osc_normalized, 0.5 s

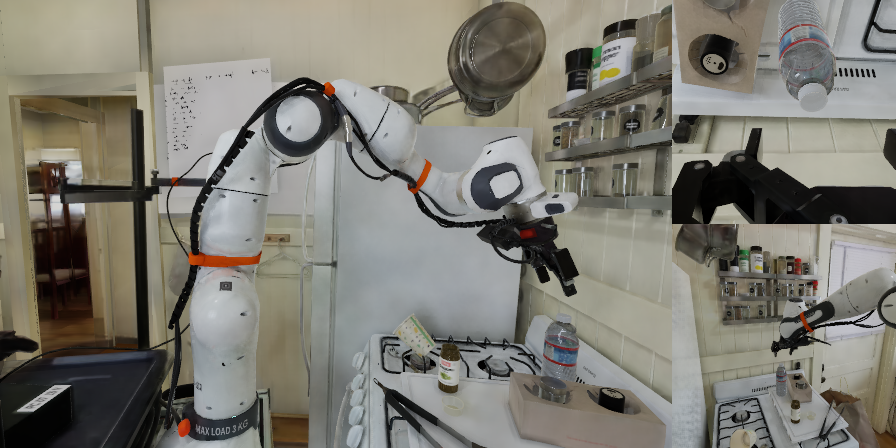R 694 -33 325, 42 -11 -90, 28 96 1, 87. Camera 64 -611 522, 22 97 -10, 98 -22 3

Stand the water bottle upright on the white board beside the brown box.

[-0.004, -0.001, 0.000, 0.000, 0.000, 0.000, -1.00]
